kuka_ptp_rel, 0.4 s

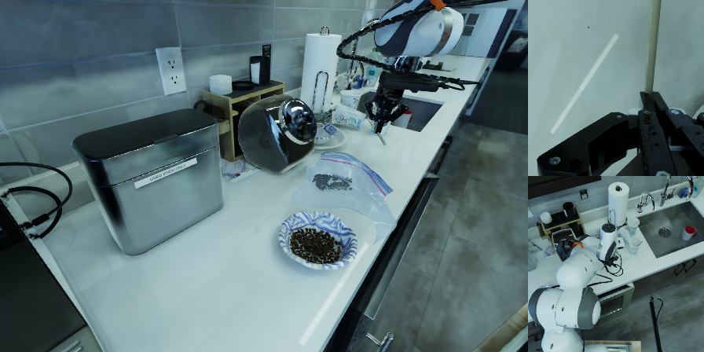R joints 19 18 -29 -117 14 134 14, 589 -90 97, 3 2 -100, 54 84 3, 5. Camera 81 566 402, 75 -38 -54, -44 -90 1

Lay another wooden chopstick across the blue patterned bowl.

PTP_REL {A1 -1.55, A2 6.21, A3 2.75, A4 9.87, A5 1.09, A6 -3.74, A7 -2.28}
GRIP(0.4)
